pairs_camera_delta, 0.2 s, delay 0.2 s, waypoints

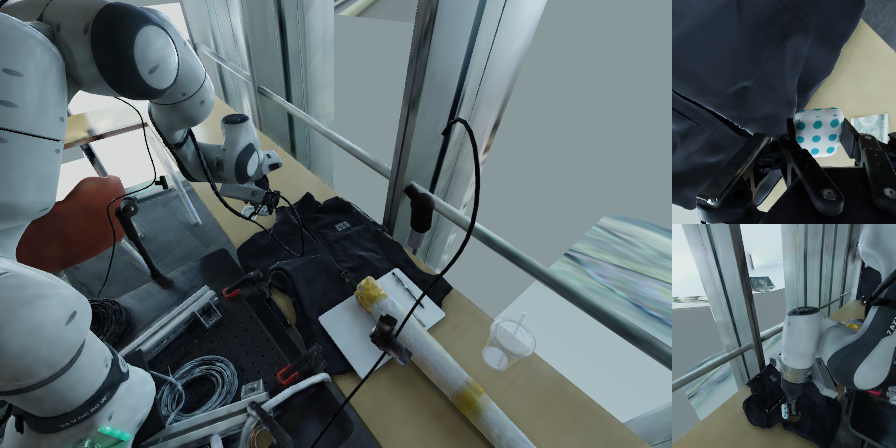R -239 -47 1041, 3 63 78, -96 -20 20, 46. Camera 804, 0 -72 -69

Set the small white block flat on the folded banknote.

position x=-38 y=-24 z=+49 rotation rx=-1.5 ry=-4.3 rz=-4.1 grip=-10
